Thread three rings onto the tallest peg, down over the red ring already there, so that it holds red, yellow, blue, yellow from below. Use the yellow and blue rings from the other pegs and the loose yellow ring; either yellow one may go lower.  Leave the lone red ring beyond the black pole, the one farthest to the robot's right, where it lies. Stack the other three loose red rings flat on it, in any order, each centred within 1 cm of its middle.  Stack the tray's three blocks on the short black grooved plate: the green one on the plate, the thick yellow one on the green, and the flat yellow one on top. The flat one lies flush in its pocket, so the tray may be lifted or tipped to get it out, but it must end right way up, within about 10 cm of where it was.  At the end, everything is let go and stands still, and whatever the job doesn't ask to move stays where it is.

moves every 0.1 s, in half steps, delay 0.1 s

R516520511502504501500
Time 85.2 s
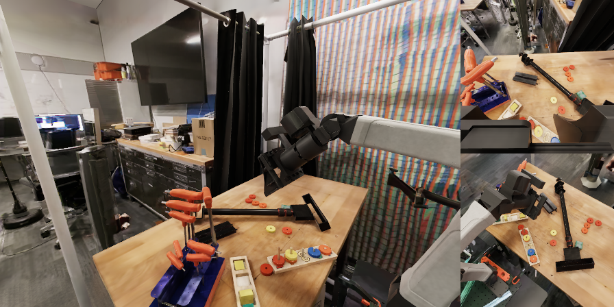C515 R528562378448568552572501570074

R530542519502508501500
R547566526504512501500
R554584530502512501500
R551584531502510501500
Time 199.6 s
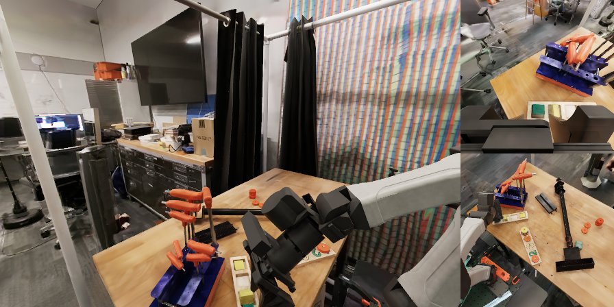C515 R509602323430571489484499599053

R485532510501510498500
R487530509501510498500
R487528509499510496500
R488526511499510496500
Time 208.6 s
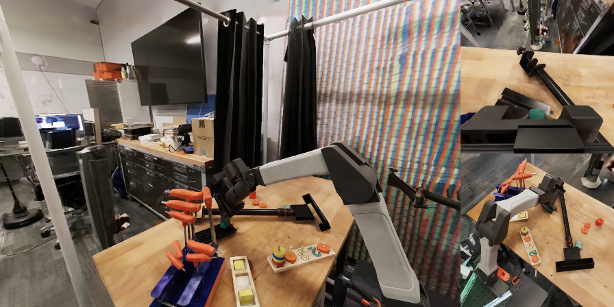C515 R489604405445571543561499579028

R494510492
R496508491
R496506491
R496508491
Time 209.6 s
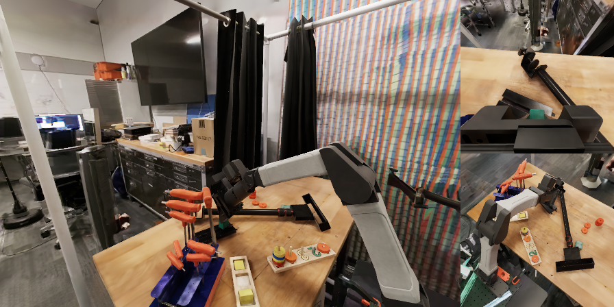C515 R488605405444571543561499579028

R504508499
R504508499
R505506497
R504506499
R502504499
hold
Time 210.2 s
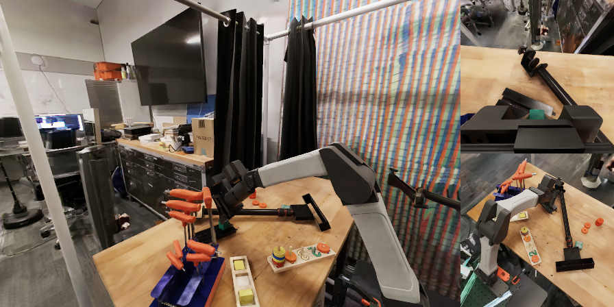C515 R488605404445572543561499579028

hold
R500498500500500500523
R500498500500500500523
R500498500500500500518
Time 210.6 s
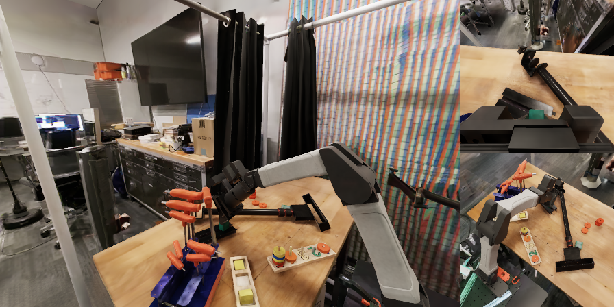C515 R488606404445572543561499579052

R500496500
R510478493
R521460485
R531442478
R542424468
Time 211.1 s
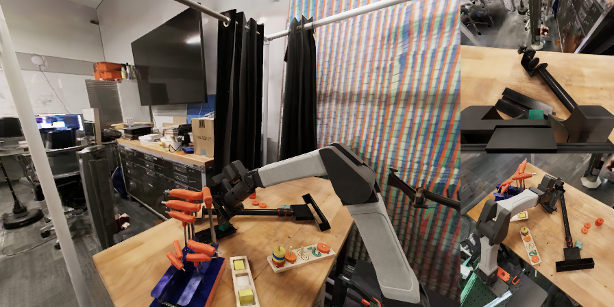C515 R489606404445572542561499579051

R559424452500488500500
R569434439502476501500
R570454420500466500500
R564470412499460498500
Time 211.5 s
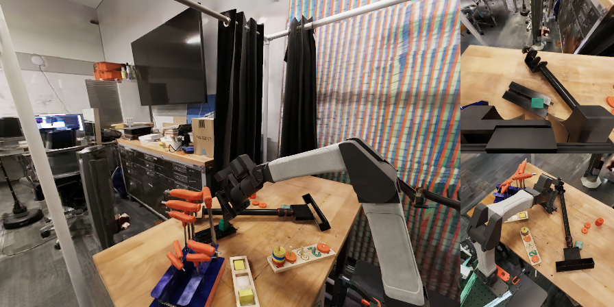C515 R496598397443571540557499582051

R550474410498458499500
R539474405500456500500
R533470399501454502500
R527470397501456502500
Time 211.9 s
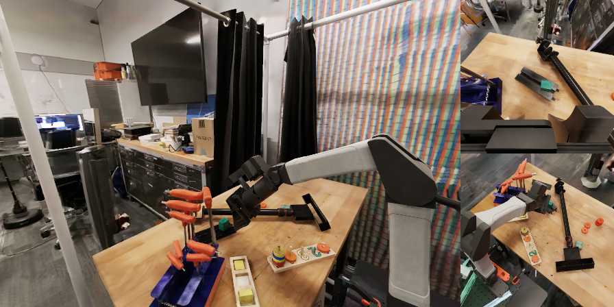C515 R504598386438573530543499590051

R521470390499454502485
R518474387499452502485
R521478390499454502500
R523484388498456499500
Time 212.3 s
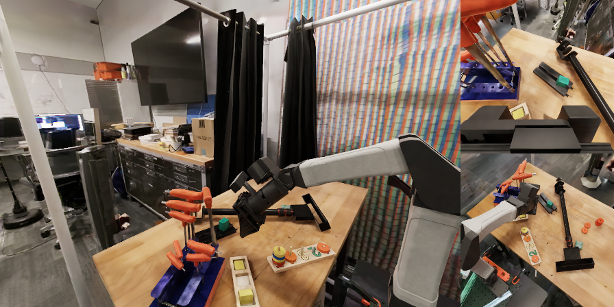C515 R506597372433572519526499597037

R521484388498456499500
R520486391498458499500
R522488394498458501500
R523492403498462501500
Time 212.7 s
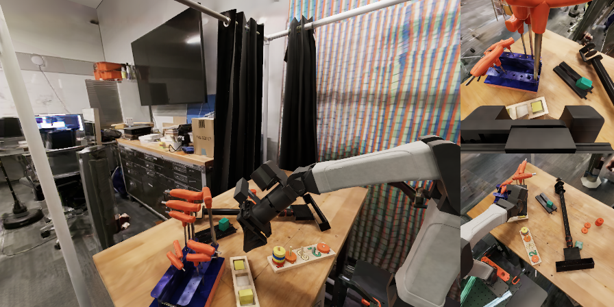C515 R507597359431572508510499599035

R523492413498464501500
R520490431500470500500
R519490441499474502500
R521492448499478502500
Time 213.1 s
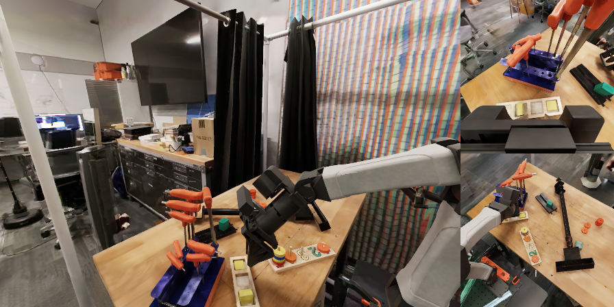C515 R508597349431572498497499600035

R522494450498480501500
R519492455499482502500
R515488461499482502500
R516488467499484502500
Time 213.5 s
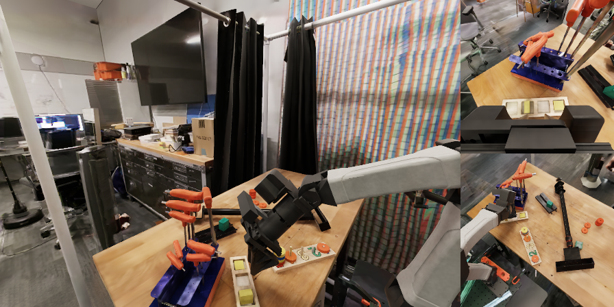C515 R509599343432573494490499600035

R516488467499484504500
R518490466499484504500
R519490464499484504500
R513486470499486504500
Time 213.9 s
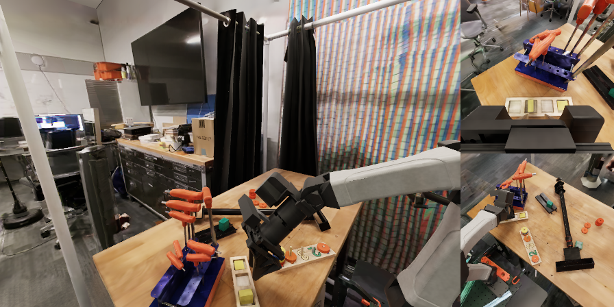C515 R510600341432573492487499599035

R510482478499488504500
R509482482499488504500
R509482482499488504500
R509482482499490504500
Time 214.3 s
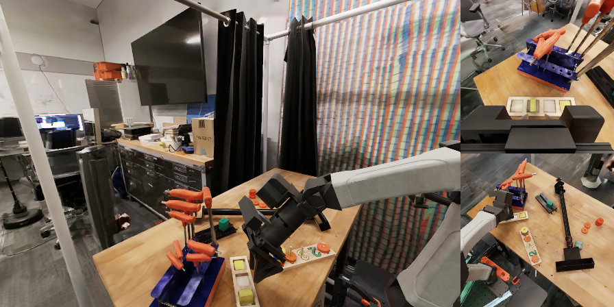C515 R510600340432573491486499599035

R511482482499490504500
R510484486499492502500
R508490488499494502500
R504498493
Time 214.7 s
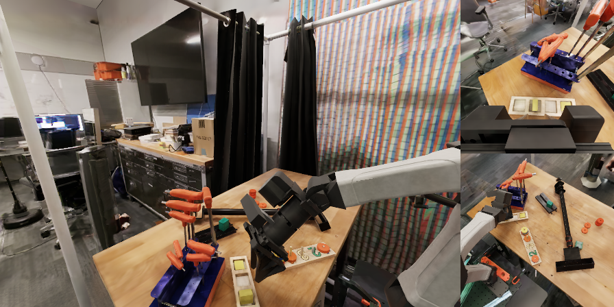C515 R511598339431572489483499599035

hold
hold
hold
hold
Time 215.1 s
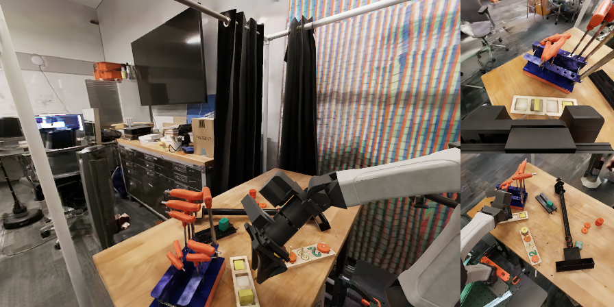C515 R512598338431572487481500598035

R488516499500504500500
R476534497500508500500
R475534499500510500500
R471540508502514501500
R466540517503516503500
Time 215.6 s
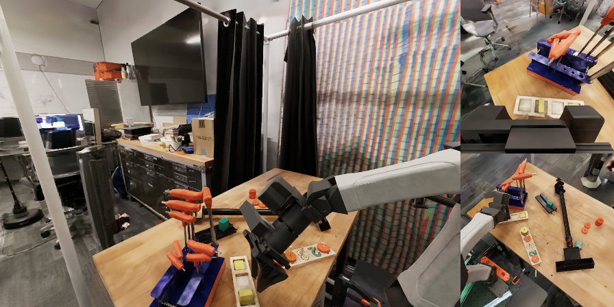C515 R511601335432572485479501598035

R465536519503516503500
R469534520503514503500
R471528521503514503500
R474528520503512503500
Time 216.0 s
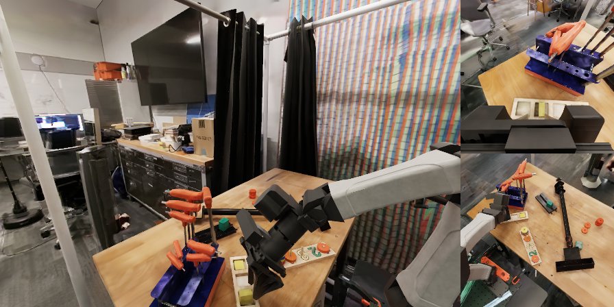C515 R509606335432572487482501598035

R476528518503512503500
R479528517503510503500
R479528517503510503500
R479528517503510503500
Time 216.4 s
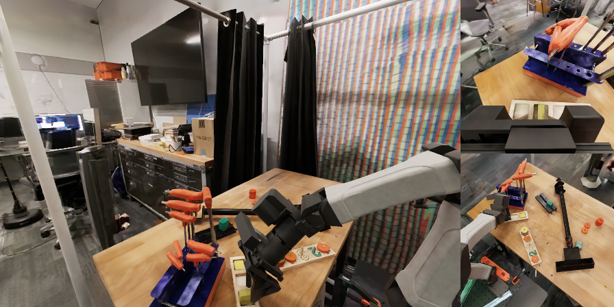C515 R508608335432572487482501598035

R481524517504510501500
R483520516504510501500
R485514517504510501500
R485514517501510502500
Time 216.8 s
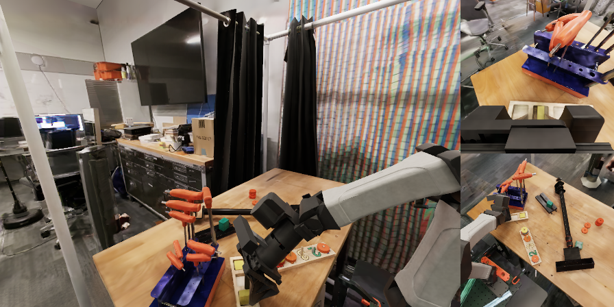C515 R507610335432572487482500598035

R487514517502510501500
R489514516502510501500
R492512514502510501500
R493506510502506501500
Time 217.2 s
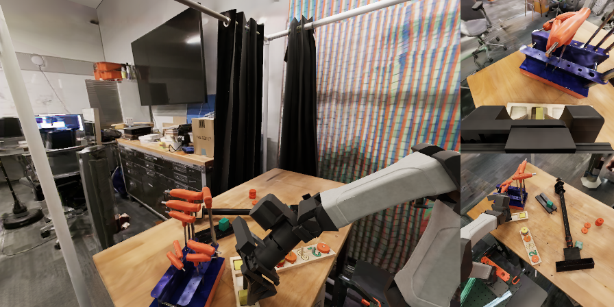C515 R506611336431572490485500599035

R494500507
R496498505
R498496501
hold
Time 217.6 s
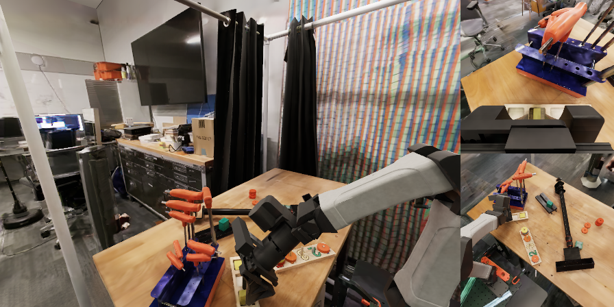C515 R505612337431572491486499599035

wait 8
R499498502500500500471
R499498502500500500471
R498496501499500502484
R498498499500500500494
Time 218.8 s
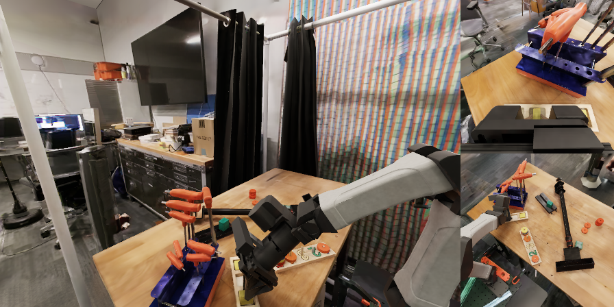C515 R505612337431572491486499599012

R498498499500500500494
R500498500500500500494
R502478501
R505458497
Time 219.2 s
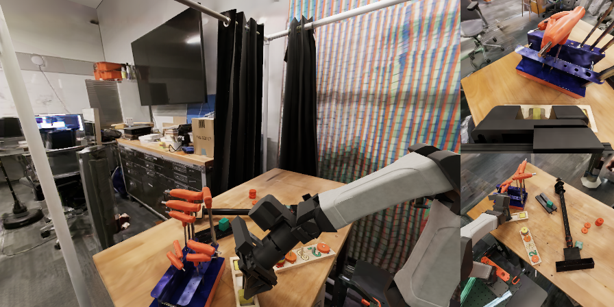C515 R505611337431572491486499599012

R507446512501506498490
R513444527501510498490
R519452549499520496490
R526460570497528495490
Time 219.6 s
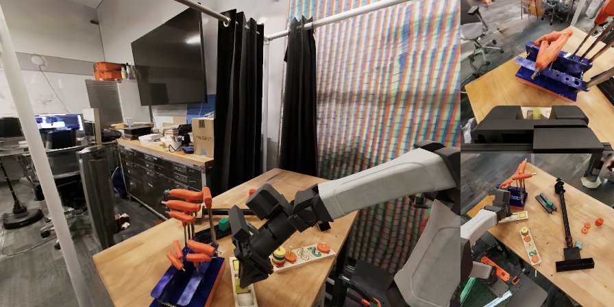C515 R503603341429571494490498599012

R526466576497532495490
R522472577495532495490
R518476576496532493490
R515482579494532492490
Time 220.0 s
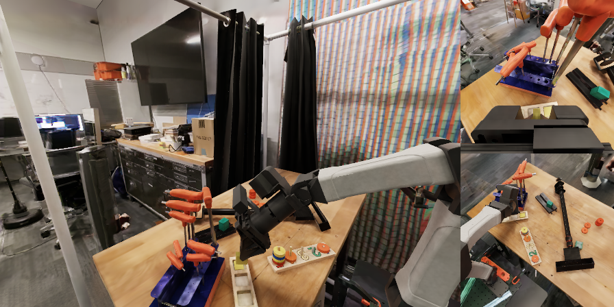C515 R503595355428569506506497600012

R513490579492534492490
R513494579492534492490
R511492578492534492490
R509492579492534492490
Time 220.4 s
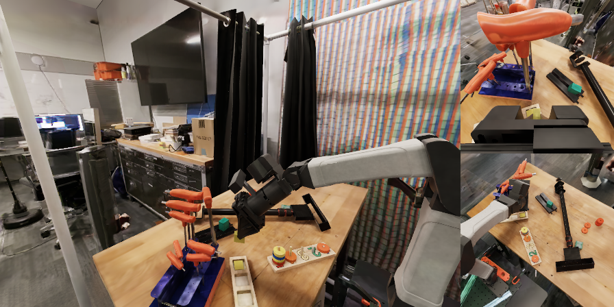C515 R502591367430569516521498598012

R506492581494534492490
R504494580494534492490
R500500579492534492490
R500502573491534493490
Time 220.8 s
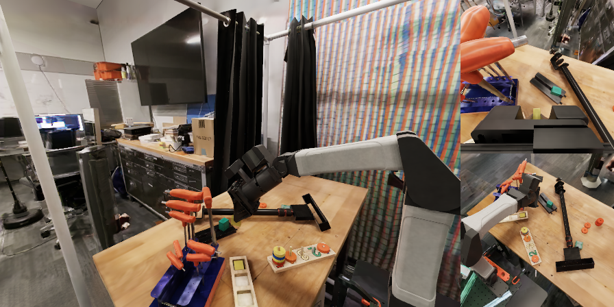C515 R499587383434569529538498593012

R501506563491530493490
R507512541491524493490
R507514533491520493490
R507516527491518493490
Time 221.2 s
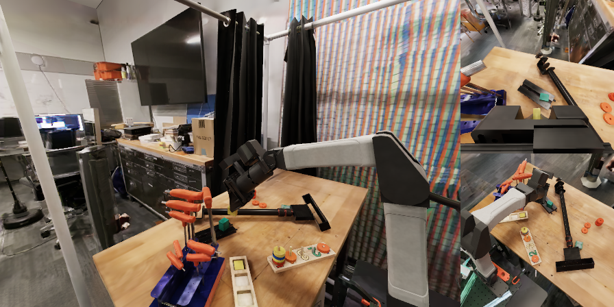C515 R497586392437569536548498588012

R503516526491516493490
R504516524493516494490
R507518519493514494490
R511518512493510494490
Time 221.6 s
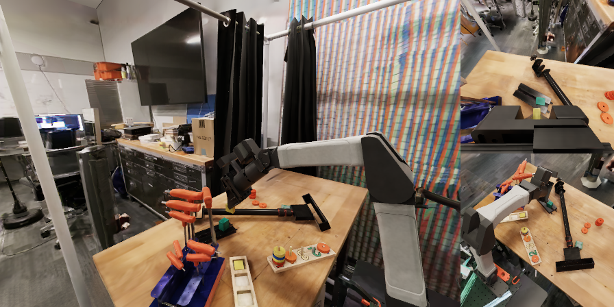C515 R495586396439569539553499585012

R509518511493510494490
R508516515493510494490
R506516516493512494490
R507516512493510494490
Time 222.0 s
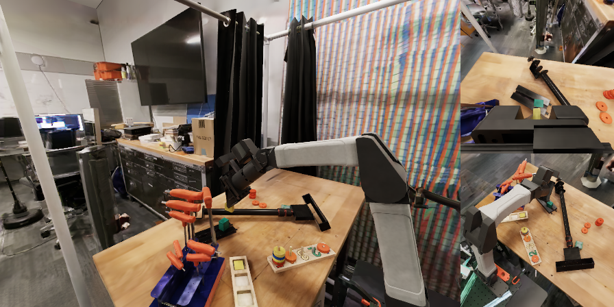C515 R493586399440569541556499583012

R511518505493508494490
R514518502493506494490
R515518500493506494490
R515518500494504492490
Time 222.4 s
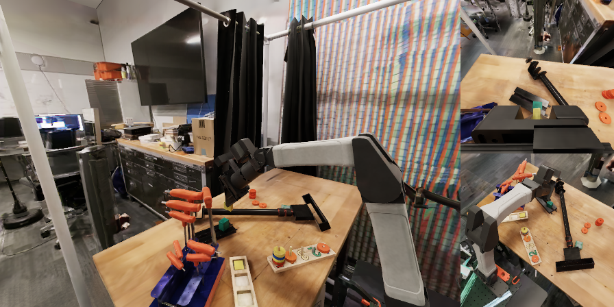C515 R493586400441569542557499582012

R515518500494504492490
R513516499493504494490
R509512498495502496490
R505504497
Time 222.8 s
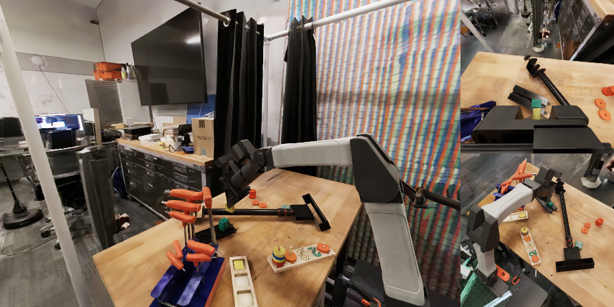C515 R494587400444572541559499581012

hold
hold
hold
hold
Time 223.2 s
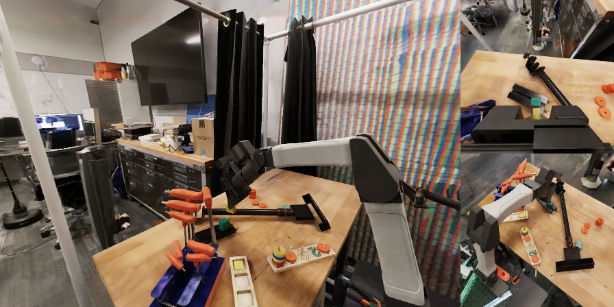C515 R495588400445573541559500581012

R486512506
R473526513
R473526513
R469528514
R467516515507498506490
R464508517508498508490
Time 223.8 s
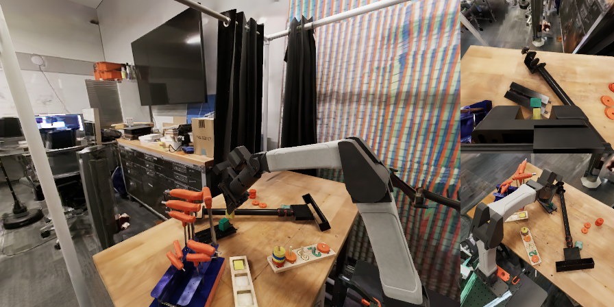C515 R494595401447576538559501580012

R468498518510500509490
R468498516510500509490
R468496516510498509490
R467500514510498509490
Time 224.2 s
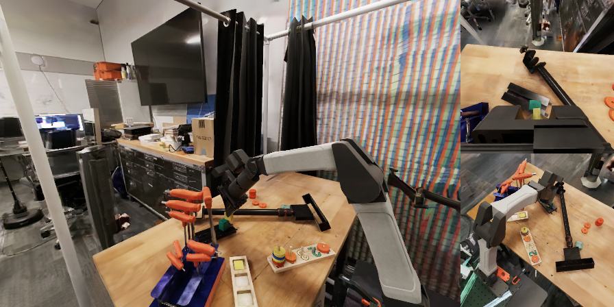C515 R493597402447576539560500580012

R470498512508498508490
R470500510508498508490
R470500510508498508490
R470502510508498508490
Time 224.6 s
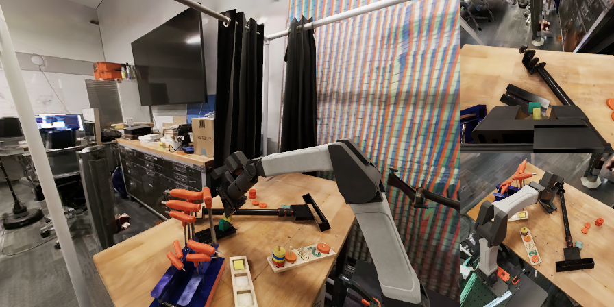C515 R492599403447575539560500580012

R473500507508498508490
R476496506508498508490
R478496504509498507490
R479498502507498506490
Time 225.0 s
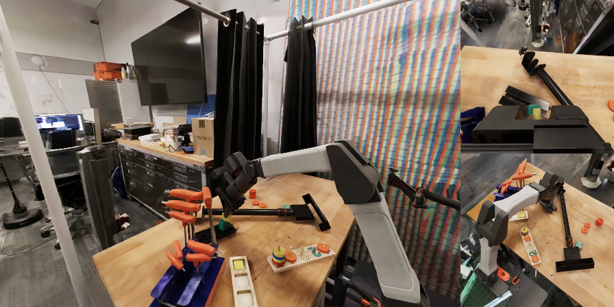C515 R491599404446575540560500580012

R481498501507498506490
R481498501507498506490
R484500499505498504490
R492504500
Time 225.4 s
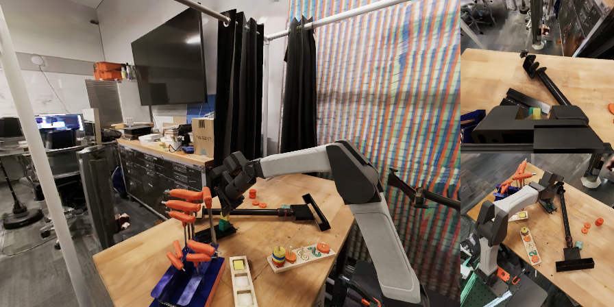C515 R489598404445572541559500580012

R500508500
R504512499
R506512500
R504508499
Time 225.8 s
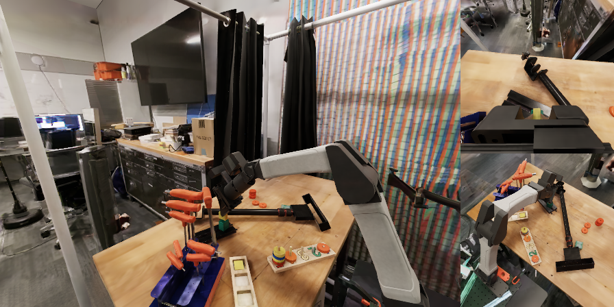C515 R488599404444572542559499581012

R502504501
hold
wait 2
R502498501500500500522
R502498501500500500522
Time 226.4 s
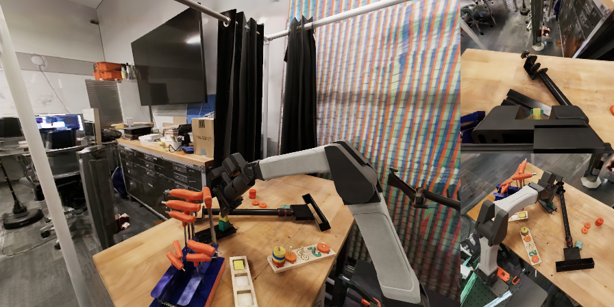C515 R488599404444572542559499581013

R502498499500500500520
R501498498
R511478491
R521460485
R532440476
R542422468
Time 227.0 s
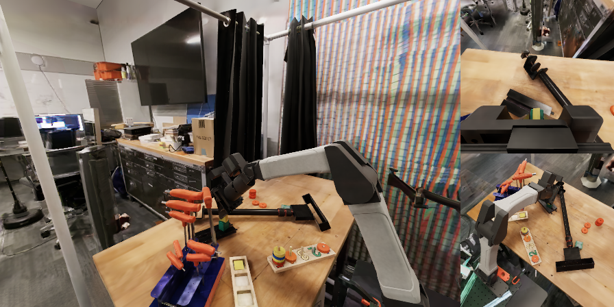C515 R488599404445573541559499581034

R564422456501504502534
R581436448503510503534
R575458455503510503522
R569472455503516503500
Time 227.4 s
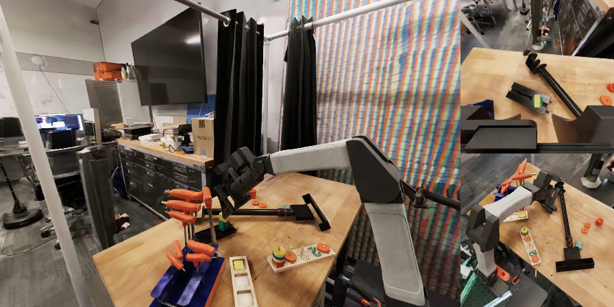C515 R498593396446573542560499580068

R563476453505518505500
R563474445506522508500
R554462441511524513500
R537456434514524516500
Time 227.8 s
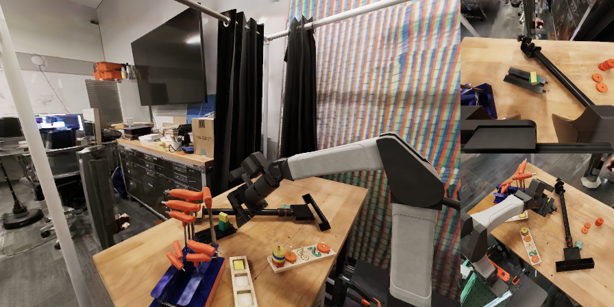C515 R510596387453575546568498574068

R532458432514524516500
R526466430512526516500
R526472430512530516500
R525478428510532515500
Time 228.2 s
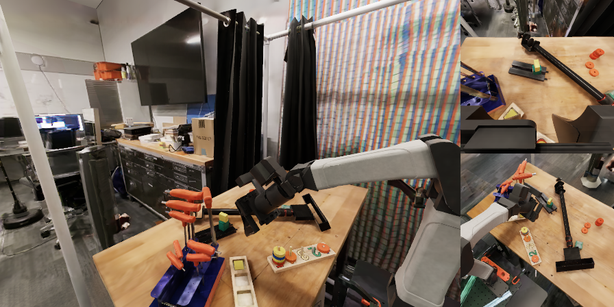C515 R514595374455572553574496568068

R519480426510534515500
R517480426510536515500
R519486424509536513500
R524494422506538508500
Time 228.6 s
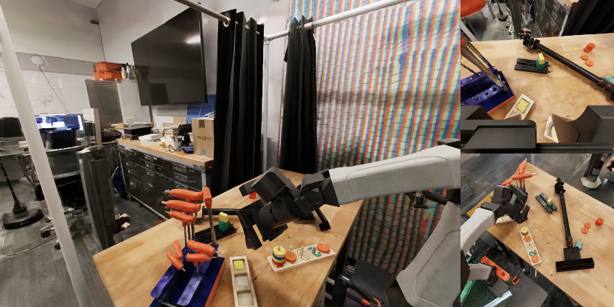C515 R514594362457567560580497560068

R528500423505540505500
R528502425505542505500
R523504427505542505500
R514506429505542504500
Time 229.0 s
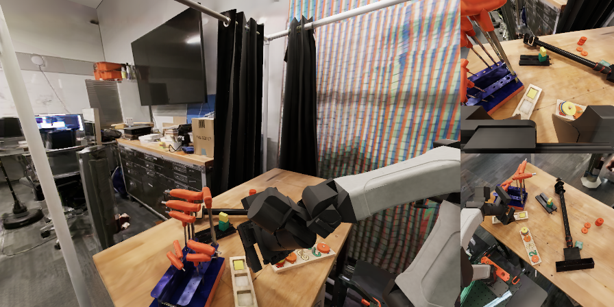C515 R514597345465564568587497548068

R505498431507542506500
R501496432506542508500
R500494440506540510500
R504494449506538508500
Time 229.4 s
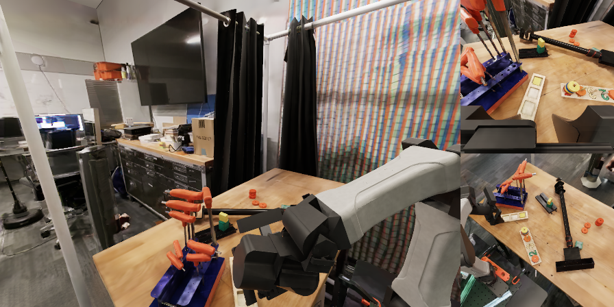C515 R511599333474563573593496537068

R509490469506530508500
R507488477504526507500
R505486481505520505500
R500488479503518505500
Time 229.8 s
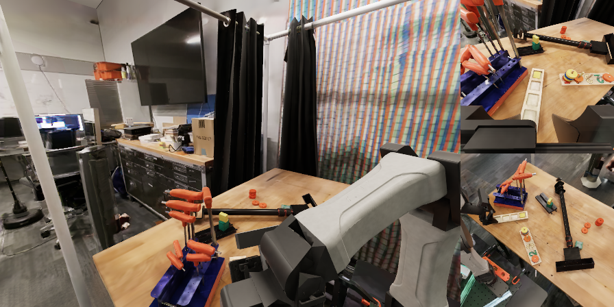C515 R510601326483560578597498523068

R498488479503514505500
R501488482501512502500
R501484488501508502500
R499486487501508502500
